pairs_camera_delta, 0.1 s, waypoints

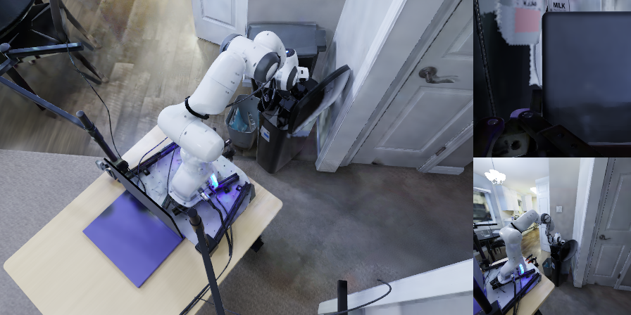R 291 -310 1784, 21 43 88, -67 -60 45, 76. Camera 1360, 0 -45 -90

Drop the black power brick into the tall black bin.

position x=-9 y=+24 z=+51 rotation rx=-0.6 ry=-3.6 rz=-2.3 grip=-40
